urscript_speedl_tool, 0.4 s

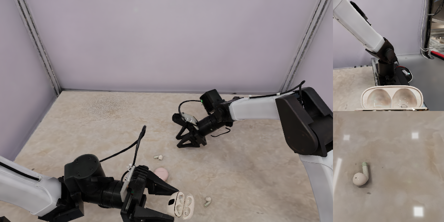R 51 606 526, -79 60 -8, -4 8 100, 36. L 8 447 211, 98 -4 -21, -21 -1 -98, 53. Camera 657, 0 66 75, 100 0 0

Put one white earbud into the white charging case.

speedl(in_tool([-0.007, -0.013, 0.029, 0.03, -0.02, 0.06]), a=5) # right
rq_move(156) # right
speedl(in_tool([0.000, 0.000, 0.000, 0.00, 0.00, 0.00]), a=5) # left
rq_move(132) # left
